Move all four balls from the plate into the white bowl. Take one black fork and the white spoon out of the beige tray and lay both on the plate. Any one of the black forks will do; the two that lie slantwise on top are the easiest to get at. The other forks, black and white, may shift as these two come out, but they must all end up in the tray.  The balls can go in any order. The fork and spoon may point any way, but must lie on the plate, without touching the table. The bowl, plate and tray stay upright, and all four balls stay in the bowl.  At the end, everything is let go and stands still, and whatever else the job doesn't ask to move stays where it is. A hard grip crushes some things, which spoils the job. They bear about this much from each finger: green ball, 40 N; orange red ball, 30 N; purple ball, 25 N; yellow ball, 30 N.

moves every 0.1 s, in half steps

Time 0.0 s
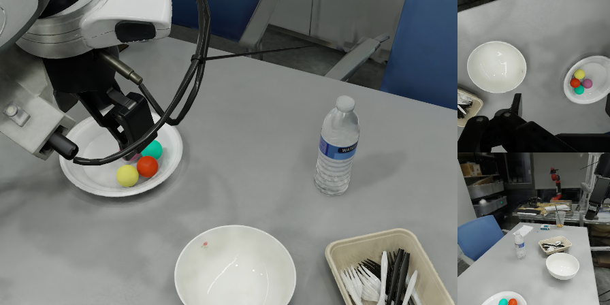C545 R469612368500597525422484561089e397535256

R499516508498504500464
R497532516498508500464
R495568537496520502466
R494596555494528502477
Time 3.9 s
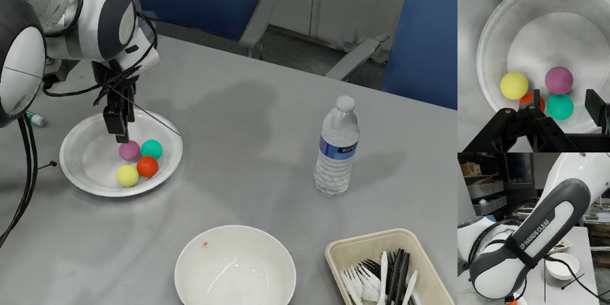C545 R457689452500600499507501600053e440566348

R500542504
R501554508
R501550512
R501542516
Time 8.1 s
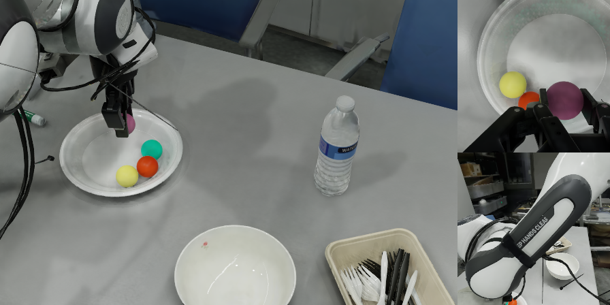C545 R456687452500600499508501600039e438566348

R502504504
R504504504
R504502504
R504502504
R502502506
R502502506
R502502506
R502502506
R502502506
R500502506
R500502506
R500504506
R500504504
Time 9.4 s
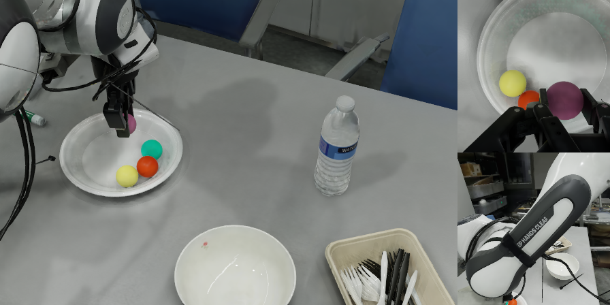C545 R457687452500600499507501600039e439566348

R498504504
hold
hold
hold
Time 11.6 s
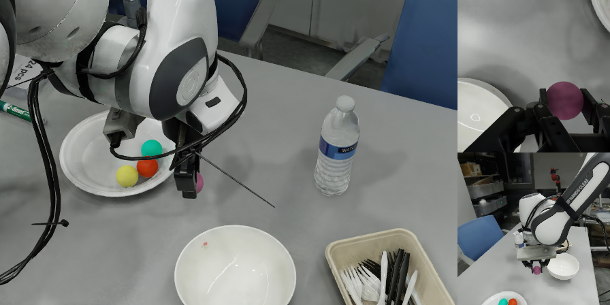C545 R488681412499600499507501600039e445547326

R575484330
R571486334
R570490340
R550514368
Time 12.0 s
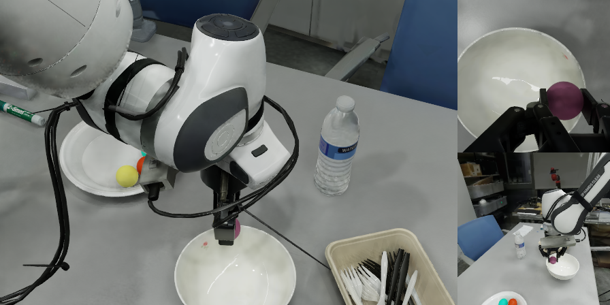C545 R503682387499600499508501600039e447542317

R532536393
R507562431
R491578461
R484586481
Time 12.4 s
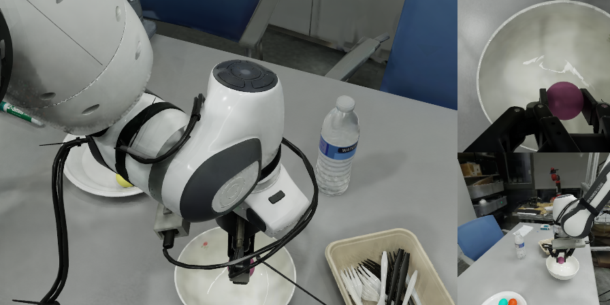C545 R507689377500600499508501600039e450543315

R485588489
R489570491
R491552493
R498528494
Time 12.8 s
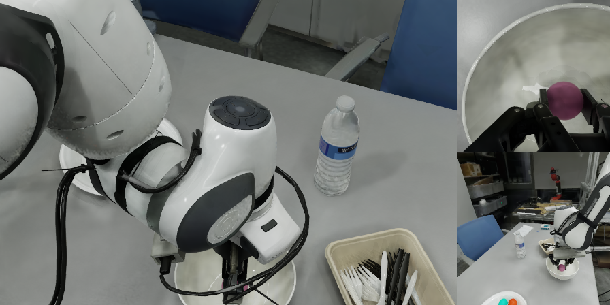C545 R505699376499600500508500600039e454547320

R502510496
R504500496500498498513
R504498496500498498513
R502500494500498498511
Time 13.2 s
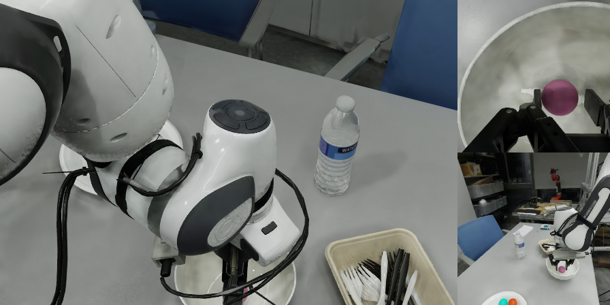C545 R505701377499600500507500600052e455548320

R500500494
R500500494
R498500494
R496500494
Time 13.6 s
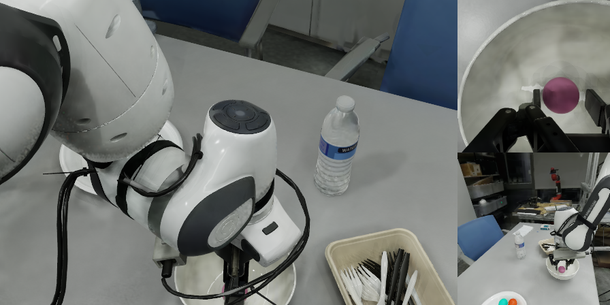C545 R505701376499600500507500600052e455548320

R496500496
R498500496
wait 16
R500482500
R502464500
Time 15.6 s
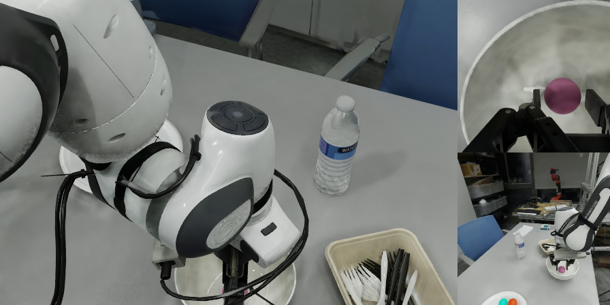C545 R505701376500600500506500600052e455548320

R504424502
R504390500
R488380523496494502500
R472382546494488500500
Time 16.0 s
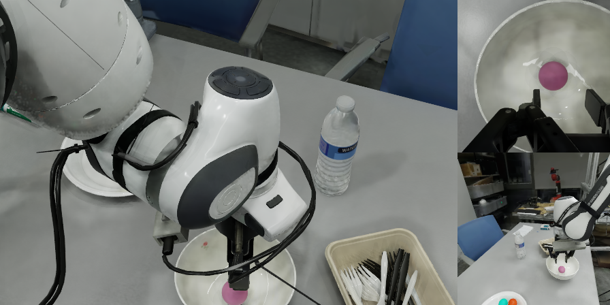C545 R507687378501600500506500600052e449542316

R443420591490474501500
R422456627486462499500
R412488651484454497500
R411508664482452495500
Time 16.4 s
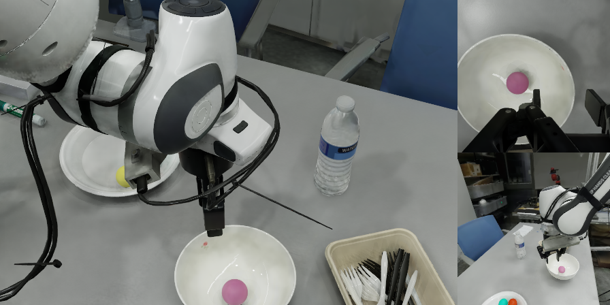C545 R495677394505600495485505599052e442540317

R417518669480452496500
R423524671480452496500
R427526674480452496500
R430526676480452496500
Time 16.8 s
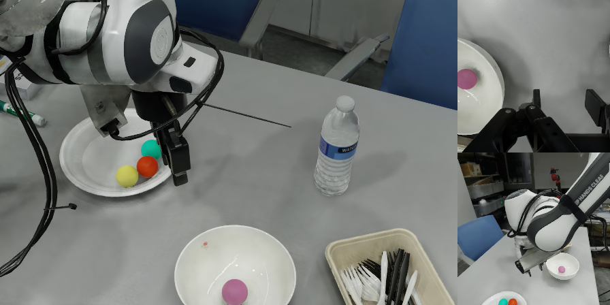C545 R482676414510599490464513592052e440545327

R430526678478450496500
R428526680478448496500
R432540676478448498500
R435554672480450498500
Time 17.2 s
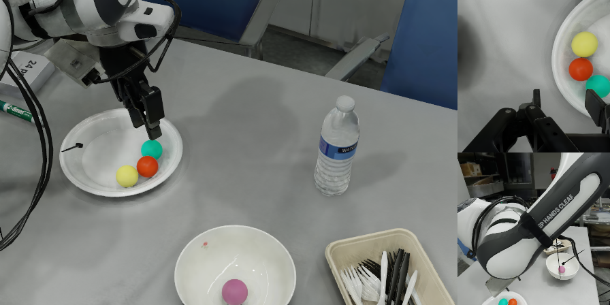C545 R469675437518597484443524578052e437557342

R458578634482458499500
R482596600484464499500
R503592560488474501500
R517576535490482501500
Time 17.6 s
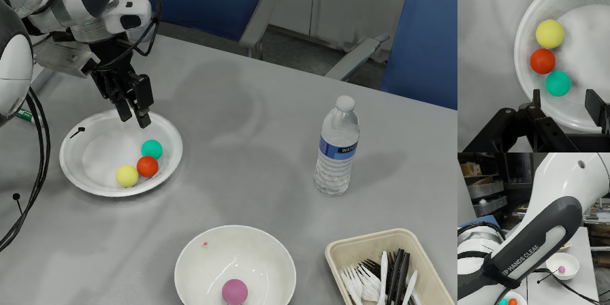C545 R462686453524595482429530563052e434575354

R518550521492490503500
R513528513494494502500
R507514511496496502500
R503512508496496502500
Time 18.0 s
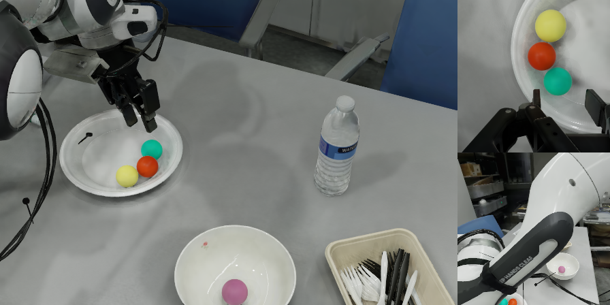C545 R464689454525595482427531562052e434579356

R500514506496496502500
R500516504494496502500
R500516504
R498512506
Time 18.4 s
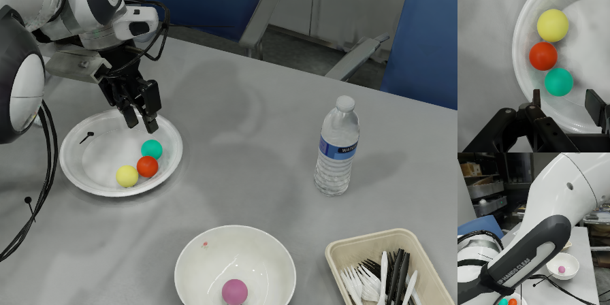C545 R464690454525595480426532560052e434581357

R498508506
R498502504
hold
R498496500
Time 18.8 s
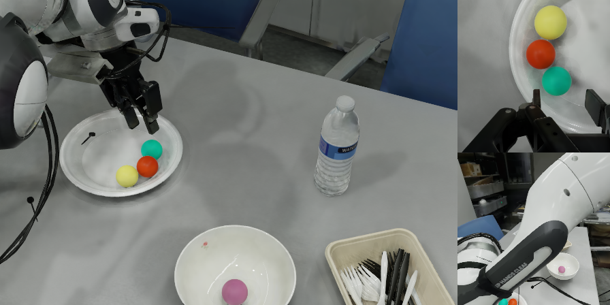C545 R465691455525595480426532559052e434583358

R498496498
R496498496
R496500496
R496500496
R498500496
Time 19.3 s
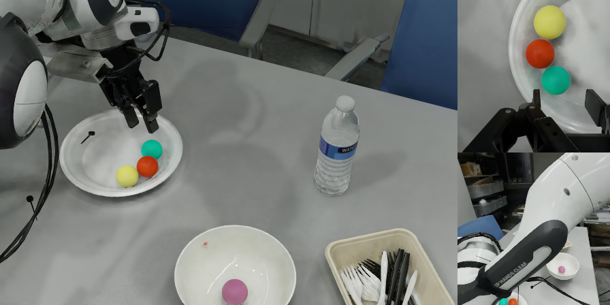C545 R464691455524595480426532559052e434583358

R498498496
R500498496
R500498496
R500498496
R500498496
R500498496
R500498496
R500498496
hold
R500496498
R504506496
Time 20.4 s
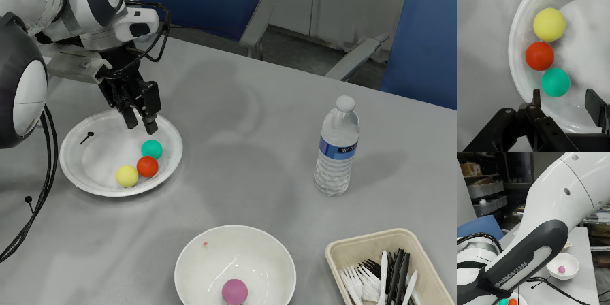C545 R464691455524595479426532559052e434583358

R508518493
R513532491
R517542493
R516540499
